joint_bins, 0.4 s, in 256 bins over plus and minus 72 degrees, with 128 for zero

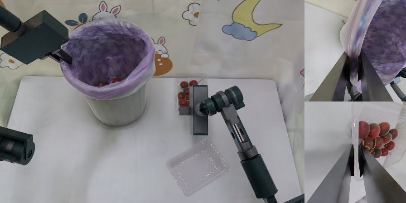R joints -65 91 61 -90 2 89 -66, 544 -131 45, 42 5 -91, 90 8 42, 6. L joints -134 -96 98 -97 -33 124 -48, 555 265 277, 12 -46 -88, 23 -85 48, 8. Camera 63 -33 942, 49 5 -87, 10 -100 0

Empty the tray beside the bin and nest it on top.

130 128 129 121 129 137 128 10 128 128 128 128 128 128 128 10
